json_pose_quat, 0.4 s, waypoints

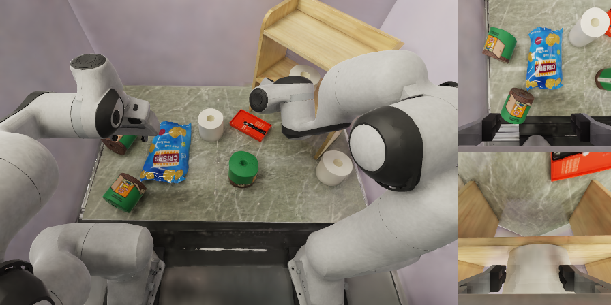R 556 -245 257, 58 -58 -57, 71 70 2, 60. L 326 303 315, -1 2 -100, -2 -100 -2, 78. Camera -102 18 952, 51 -3 -86, -1 -100 3
{"right": {"position": [0.556, -0.245, 0.257], "rotation": [0.430, 0.345, 0.816, -0.172], "gripper": 0.060}, "left": {"position": [0.326, 0.303, 0.315], "rotation": [0.008, -1.000, 0.011, 0.003], "gripper": 0.078}}

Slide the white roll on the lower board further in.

{"right": {"position": [0.606, -0.284, 0.252], "rotation": [0.424, 0.341, 0.820, -0.178]}}
